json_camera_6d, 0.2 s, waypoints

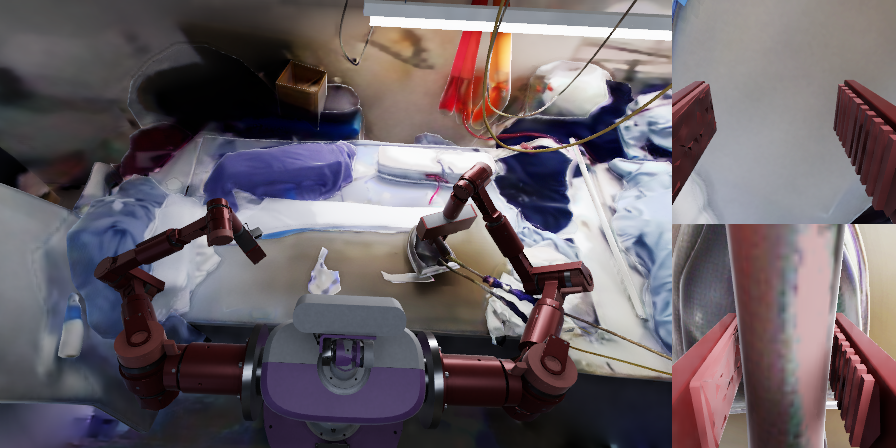R 332 52 1209, 1 47 88, 96 -24 11, 32. L -260 82 1153, 9 42 90, 63 68 -37, 49. Camera 1179, 3 -49 -87
{"right": {"position": [0.332, 0.052, 1.209], "rotation": [-0.268, -0.848, 0.457, 0.963, -0.242, 0.115], "gripper": 0.032}, "left": {"position": [-0.260, 0.082, 1.153], "rotation": [0.768, -0.606, 0.208, 0.635, 0.677, -0.373], "gripper": 0.049}}

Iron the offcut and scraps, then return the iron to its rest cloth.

{"right": {"position": [0.422, 0.067, 1.197], "rotation": [-0.244, -0.846, 0.474, 0.970, -0.218, 0.111], "gripper": 0.000}, "left": {"position": [-0.260, 0.082, 1.153], "rotation": [0.768, -0.606, 0.208, 0.635, 0.677, -0.373], "gripper": 0.050}}
